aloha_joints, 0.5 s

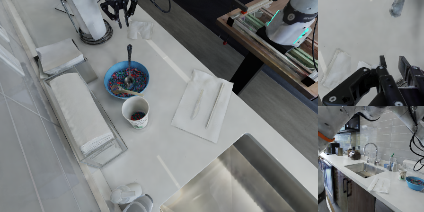R joints -24 41 -7 -82 8 124 65, 635 -351 311, 2 2 -100, 99 -16 1, 26. Camera 837 218 739, -24 -37 -90, -83 55 0
[-0.419, 0.714, -0.123, -1.436, 0.145, 2.161, 1.131, 0.30]

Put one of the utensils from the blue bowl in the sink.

[-0.348, 0.684, -0.093, -1.439, 0.080, 2.136, 1.063, 0.29]
